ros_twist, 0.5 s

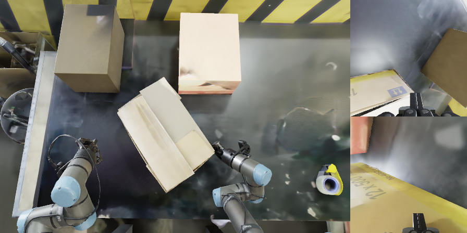R 566 -205 93, 49 57 -66, -56 -38 -74, 0. L 542 299 300, 60 7 -80, 64 55 53, 0. Camera 411 -26 1253, 25 0 -97, 2 -100 1

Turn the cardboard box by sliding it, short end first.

right_twist: {linear: {x: -0.117, y: 0.072, z: 0.081}, angular: {x: 0.05, y: -0.10, z: -0.31}}
right_gripper: {position: 0.000}
left_twist: {linear: {x: -0.109, y: 0.059, z: 0.181}, angular: {x: -0.34, y: 0.35, z: -0.09}}
left_gripper: {position: 0.000}
